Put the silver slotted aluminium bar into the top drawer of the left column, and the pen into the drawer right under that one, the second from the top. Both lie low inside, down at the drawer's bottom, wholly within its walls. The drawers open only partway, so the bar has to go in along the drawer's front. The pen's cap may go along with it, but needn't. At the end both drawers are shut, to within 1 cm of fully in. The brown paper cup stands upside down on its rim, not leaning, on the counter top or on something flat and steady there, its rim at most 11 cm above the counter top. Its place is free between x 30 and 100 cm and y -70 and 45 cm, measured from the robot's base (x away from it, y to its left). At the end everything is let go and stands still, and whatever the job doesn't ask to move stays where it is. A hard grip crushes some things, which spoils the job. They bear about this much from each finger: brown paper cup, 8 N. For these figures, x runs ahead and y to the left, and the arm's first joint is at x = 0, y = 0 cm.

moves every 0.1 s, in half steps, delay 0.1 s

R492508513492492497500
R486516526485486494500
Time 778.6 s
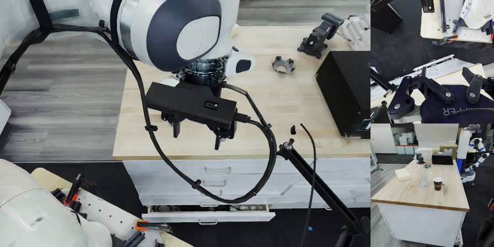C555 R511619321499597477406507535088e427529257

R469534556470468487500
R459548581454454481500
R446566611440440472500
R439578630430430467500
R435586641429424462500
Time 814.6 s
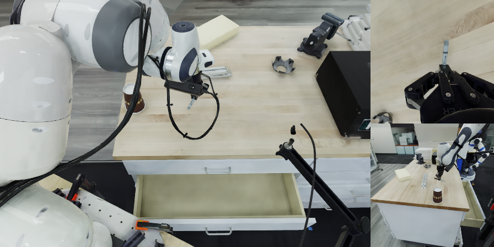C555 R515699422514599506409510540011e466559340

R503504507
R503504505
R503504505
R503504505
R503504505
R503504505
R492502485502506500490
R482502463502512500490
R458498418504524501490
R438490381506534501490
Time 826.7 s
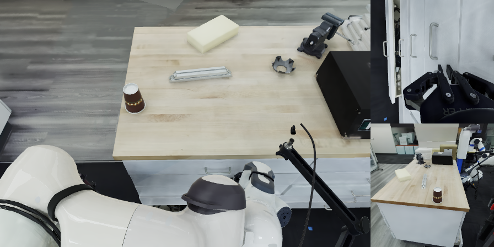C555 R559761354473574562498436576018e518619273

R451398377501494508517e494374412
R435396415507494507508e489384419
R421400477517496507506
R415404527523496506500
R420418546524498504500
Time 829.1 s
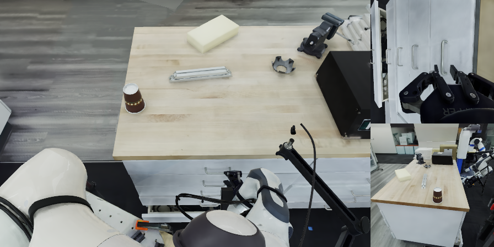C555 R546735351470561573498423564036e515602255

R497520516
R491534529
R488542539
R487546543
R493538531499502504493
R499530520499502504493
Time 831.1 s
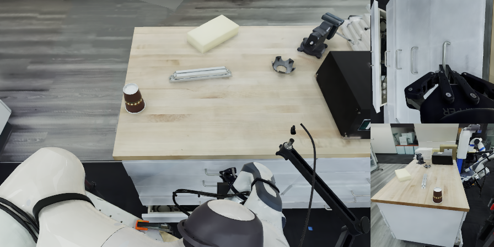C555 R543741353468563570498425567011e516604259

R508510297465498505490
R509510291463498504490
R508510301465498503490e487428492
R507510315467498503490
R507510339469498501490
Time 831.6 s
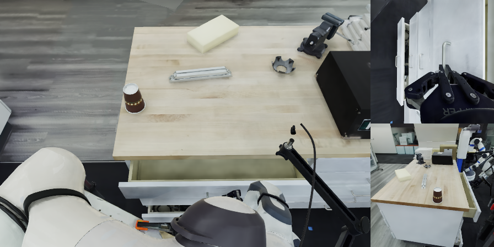C555 R544741325464572559499437577011e515593256

R508510362473498502490
R506510386476498500490
R505510404480500501490
R505510432484500501490
R506510452488502500490
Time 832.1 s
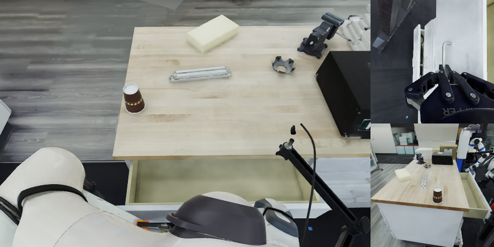C555 R544741307462578550498445583011e513588256

R505510466490502500490
R504510474492502501490
R504510476492502501490
R504510476494502501490
R504510476494502501490
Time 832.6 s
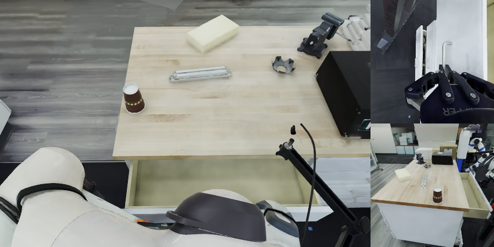C555 R544741306462578549498446584011e513587256

R504510476494502501490
R504510476494502501490
R504510476494502501490
R504510476494502499490
R504510476494502499490
R504510476
R504508476494502499515
R506508477494502499515
R512492465494502499515
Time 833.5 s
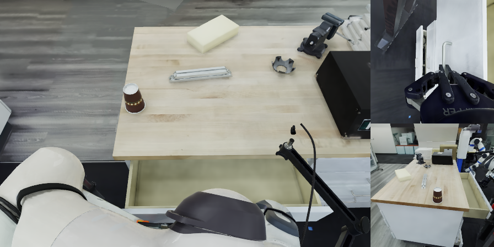C555 R544741305462579548498447585019e513586256

R518472460496500499507
R506458461489498506500
R493450454482496511500
R457448451464492525500
R423450451450488535500
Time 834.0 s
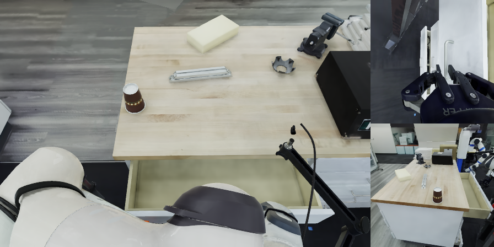C555 R545739299460582541499455589026e513583261

R397450459441486539500
R385448473439486539500
R404440491450482518500
R425432498464480500500
R458418511485474469500
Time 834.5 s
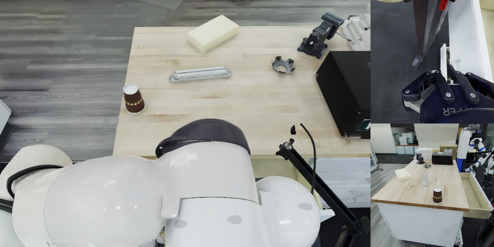C555 R533733294446584507494488599026e511572278

R480406521499470445500
R487394528509464429500
R484386534514458423500
R474382559514458427500
R465384579513460431500
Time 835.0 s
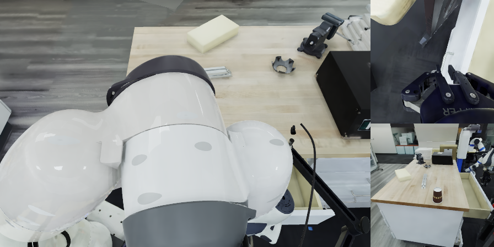C555 R540720301488599501470495595026e500555287

R452394612510470447508
R444406633508480461508
R438420648505494479515
R439430652504504490509
R441438653503510496516
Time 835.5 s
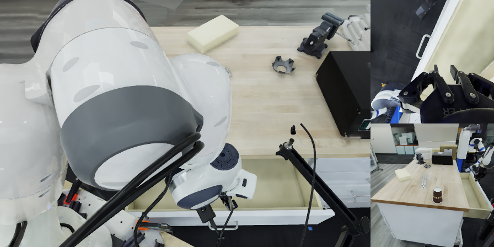C555 R535704328515599508457499590044e484544301

R443442651500512500509
R444448647499514504515
R448450650499514506508
R452456650499514506515
R456462651499514506508
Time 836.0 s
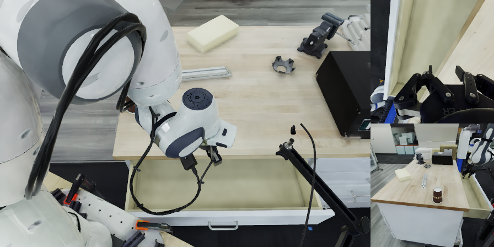C555 R526693361519598510462498593063e467540315

R462468652499516506516
R466476652499516508510
R473488654497516508508
R481500657497516506500
R487512660495514505500
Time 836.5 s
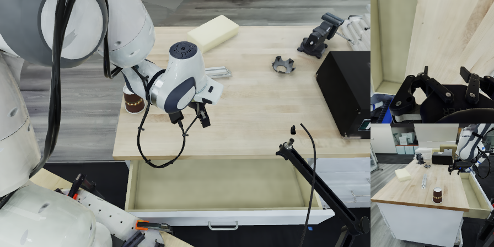C555 R519684394519597512470494595080e457542325

R490522664495514503500
R494530667493514503500
R497534672493514503500
R499536674493514505500
R502538677495514503500
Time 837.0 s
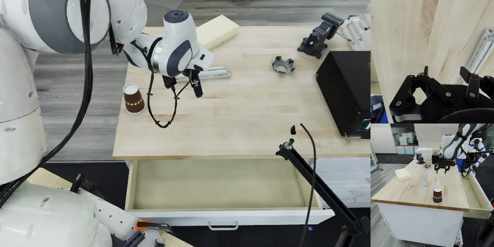C555 R516682426520597513476492597080e453552338

R502540675495514503500
R501542674495514505500
R501542648495512505500
R501542624495510505500
R502542577495508507500
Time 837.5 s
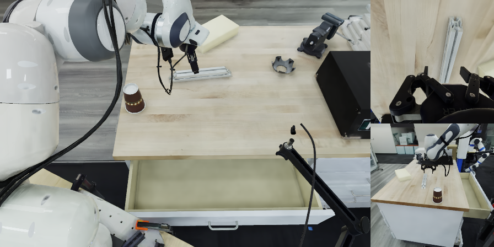C555 R515683456522597512483491598080e453569350

R504538539495506507500
R508534511494504509500
R509528497494504509500
R510526489494504509500
R506524487494504509500
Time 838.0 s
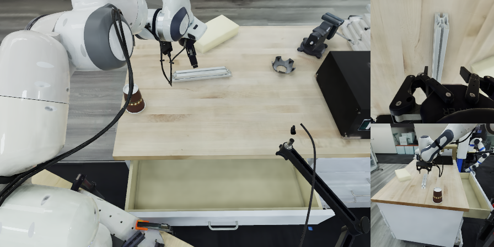C555 R515685462523597512484492598080e454578354

R502522490496502510500
R499518496499500508500
R494510499
R494504501
R494498501
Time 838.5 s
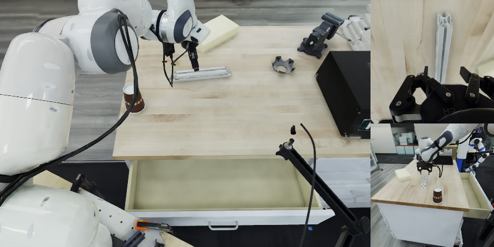C555 R516688461520598510486493599080e456580355

R496496499
R498496498
R499498496
R499498496
R499498496
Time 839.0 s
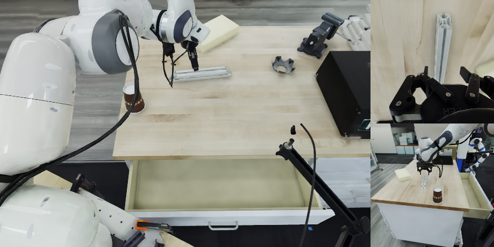C555 R515688461519598510485492599080e456581355

R499498496
R499498496
R499498496
R499498496
R510520502
R519544507
R531570511
R539590520498500498500
R536590526
R529582531
R520570529
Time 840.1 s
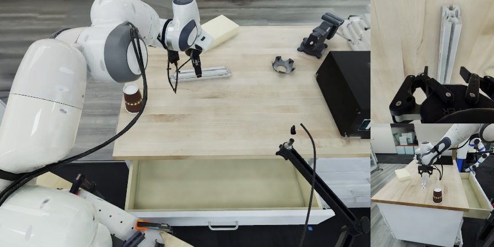C555 R520700460518598508486494599080e460589356

R515560531
R512542526
R508528524
R507516519502500498460
R503510517502500498460
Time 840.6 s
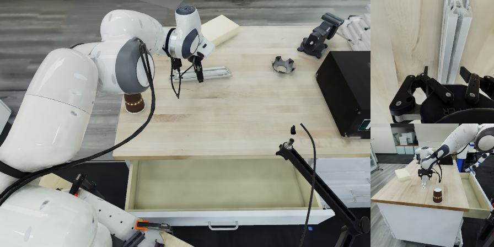C555 R522706462519598509485494599076e462597357

R502508514502500498460
R502508512502500498460
R502510511500502498460
R503508509500502498460
R504508503500502498460
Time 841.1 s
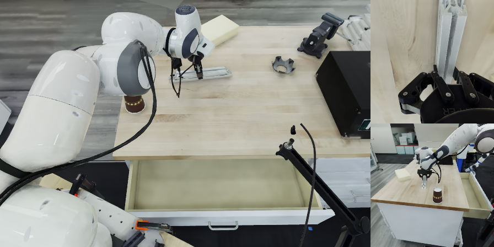C555 R522706464519598510485493599040e462599357

R504508501500502498460
R502486500500502498460
R502466500
R502444500
R502422500
R502424498
R503430496
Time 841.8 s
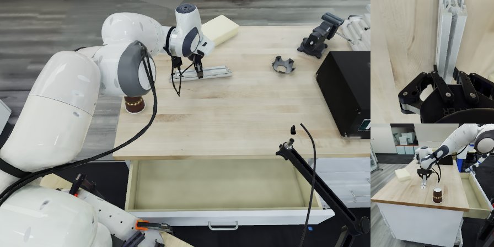C555 R522704465519598510485493599040e462599357

R501442492
R500454490
R500460488
R500462488
R500464488
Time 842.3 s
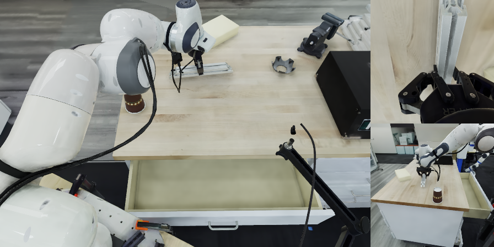C555 R522701466519598511485492599040e462596357

R500470486
R498482486
R498496486
R500506488
R501510494
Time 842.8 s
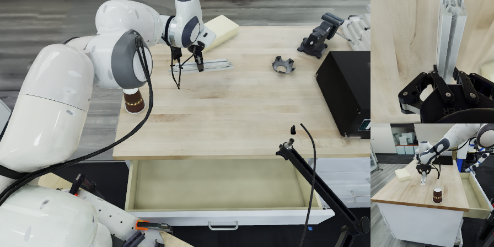C555 R522696464519598509485493599040e461592357

R502508500
R503504505
R503500509
R503500509
R503500509
R503500509
R503500509
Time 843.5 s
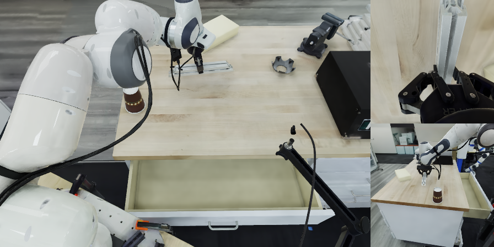C555 R522697463519598509486494599040e461592357

R503502507
R503502507
R501502504
R501502504
R501502504
R501502504
R501502504
R502504502
R502504502
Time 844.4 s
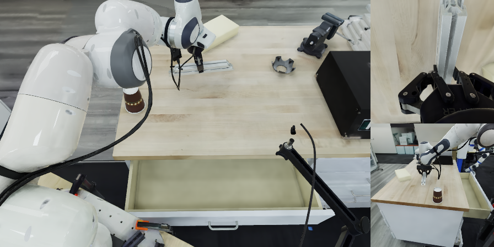C555 R522696464520598510485493599040e461592357

R502504500
hold
hold
hold
hold
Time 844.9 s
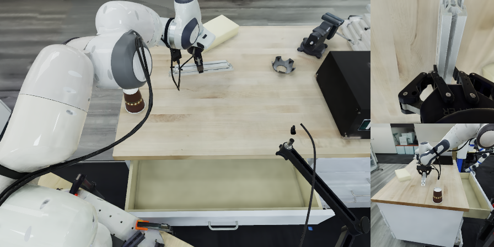C555 R522697464520598510485493599040e461593357

hold
hold
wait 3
R500498474
R502494448
R509490396498502500490
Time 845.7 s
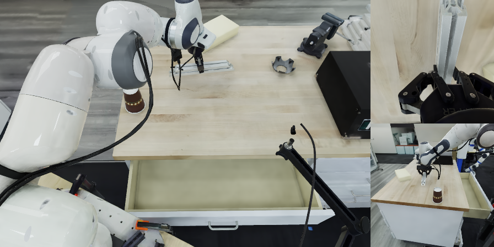C555 R523697464520597510486493599040e461590356

R510480350
R506470311496504501490
R496462285493502503490
R488458271493502505490
R481458266493500505490
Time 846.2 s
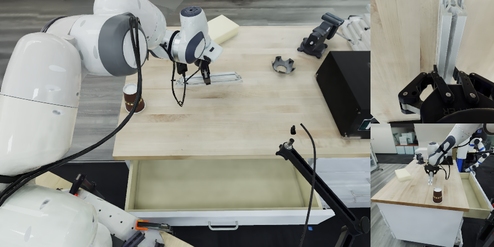C555 R530697440523597508491494599040e461574350

R481462266495500505490
R482466268495498505490
R488472271497498506490
R493476276497500504490
R499480281
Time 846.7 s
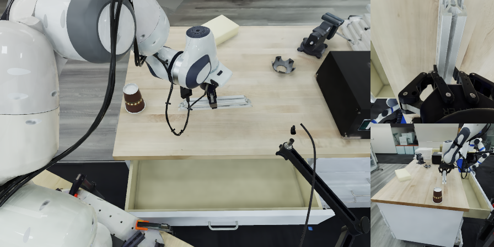C555 R535694404522597503494498600040e462556339

R502484286499500504490
R507488291499500504490
R512490295
R515496302500500502490
R514502308
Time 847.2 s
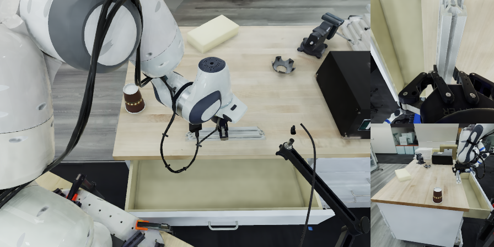C555 R544696368522598500498500600040e468548328

R505524327500498502490
R499544344
R486578386
R478608420
R475632453
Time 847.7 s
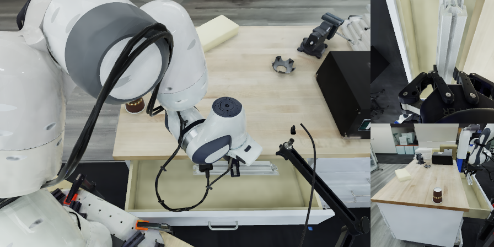C555 R548705341521598499500501600040e480551321

R476644476
R482648489
R492646497
R498638498
R501630496
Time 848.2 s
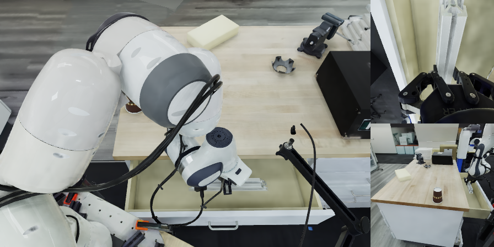C555 R545731339520598499498501600040e493569325

R501602494
R501578494
R501544496
R501518496
R499498496503502496514
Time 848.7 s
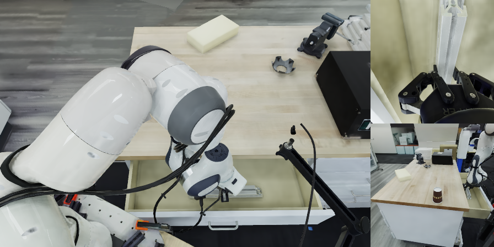C555 R546747339520598500497501600039e499584328

R493496493500502498513
R489496490500502500513
R486498488500502500507
R483498489
R483498489
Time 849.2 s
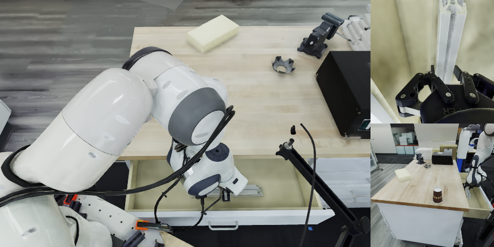C555 R547746339521598500499500600052e499585328

R485498490
R489498490
R495496495
R498496498
R500496500
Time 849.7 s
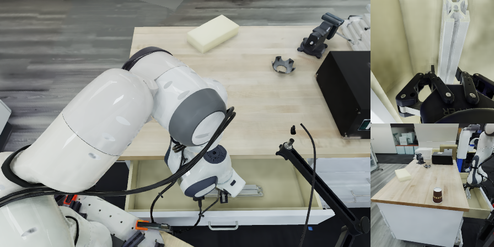C555 R545747338521598500498501600051e500585328

R502494502
R502494502
R500496502
hold
hold
hold
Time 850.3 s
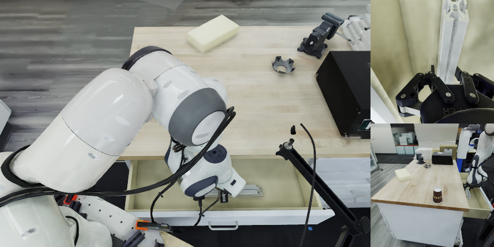C555 R545746338521598500498500600051e499582327

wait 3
R500474498
R501450496
R501404492
R500368486
R495342479
R492328472
R484346447498500512492
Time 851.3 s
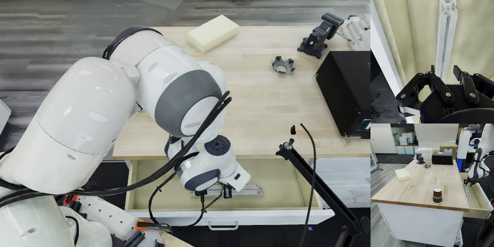C555 R547726338522597501498499600051e495568321

R476368423501498518492
R468412385503498529479
R466448359506498535485
R468472343508496540472
R471484339510496540482
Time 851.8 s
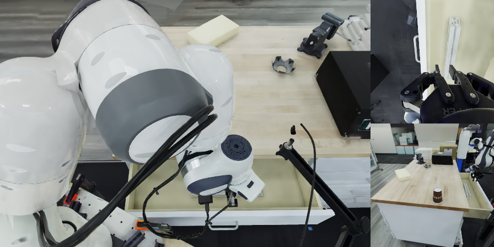C555 R542710318505600503498497600028e490549300

R476494360510496538472
R480500383511496534479
R497528441516496527488
R516554490523496522500
R533582532528496517500
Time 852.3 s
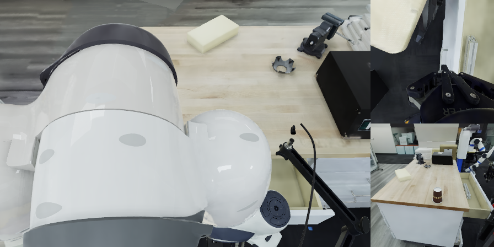C555 R538710296485598511498488599000e494548277

R544606554532498515500
R545610562530500513500
R543604563529502511500
R534578556521502507500
R527552549513504506500
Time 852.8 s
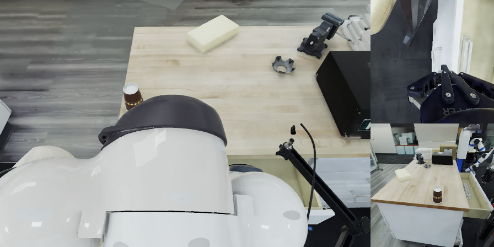C555 R542723304479594527496472596000e503559269

R520532542510504504500
R516520539506504503500
R513518559512504502500
R511518581518504501500
R512520613528504500500
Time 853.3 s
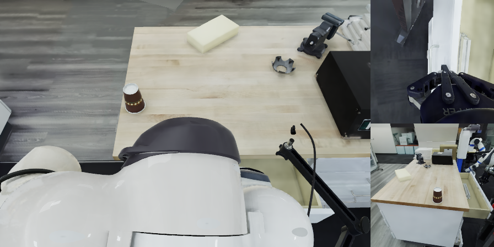C555 R543725309479593531497468595000e506565266

R510522639536504500500
R511524658541506498500
R510524666543506499500
R510526664545508499500
R511526660545508499500
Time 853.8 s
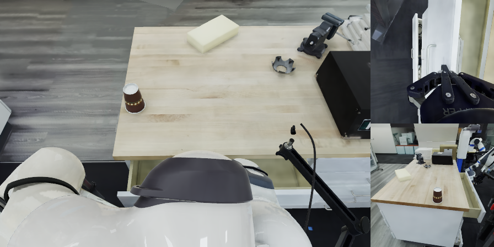C555 R542726331480585549496449586000e509574259

R511528648543508499500
R511528635543510499500
R512530615536510500500
R511530599532510501500
R512530577522510501500
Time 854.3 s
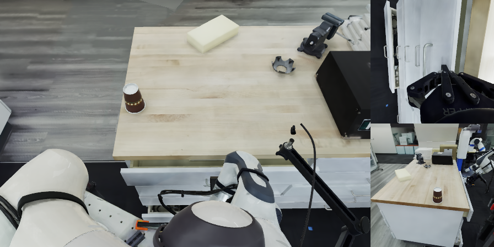C555 R542726351481572567495431572000e512589252

R513528561514508502500
R510528550506508503500
R509526546504506503500
R508526536502506502500
R507526532500506502500
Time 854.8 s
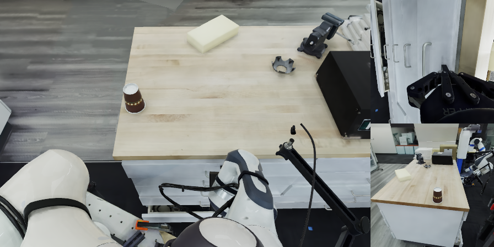C555 R542726358482568572496427568000e513596251

R508526526500506502500
R506526523
R506526523
R506526523
R505524521
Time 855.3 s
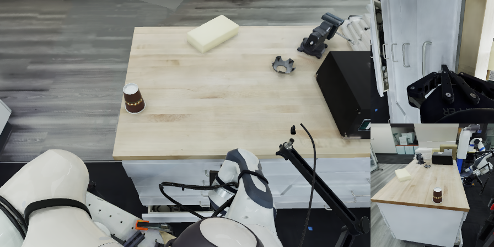C555 R543727359483568572497427568000e514597251

R501520518
R500516512
R499512506
R498508500
R500500500500500500500
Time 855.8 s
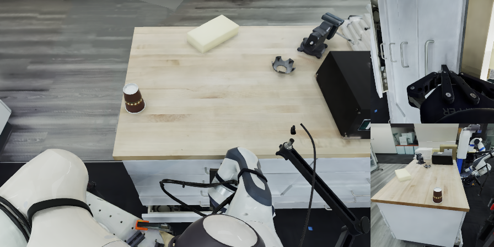C555 R543729361484567572498427568000e514600253

R500500500
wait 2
R501492484496500499500
R499484467490498500500
R500466439482498501523
R498448409471498502523
R494428386463498502540
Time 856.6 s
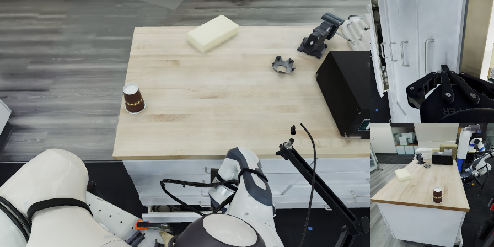C555 R545728359485569571498428569012e514595254

R486416370457496503540
R477418377459496504540
R471428388463496504540
R468450412471496505540
R466470432479496507540
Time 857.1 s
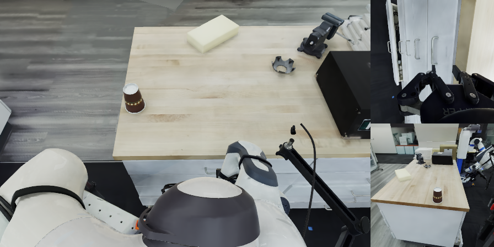C555 R548716347487580559497440580056e510577257

R468484446485498508532
R471492455489498506523
R472496457491500507514
R474494457491500507505
R482492463493500505500
